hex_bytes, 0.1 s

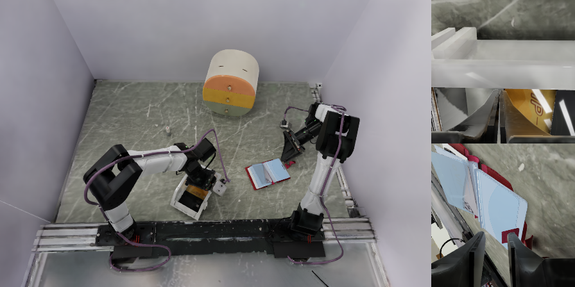R 324 900 474, -74 61 -29, 57 79 22, 23. L -16 917 351, 40 90 -17, -47 4 -88, 0. Camera 938, 4 86 51, 100 -4 0

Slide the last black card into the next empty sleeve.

800800800800800800BD47FF7FA7FD800800800FFF
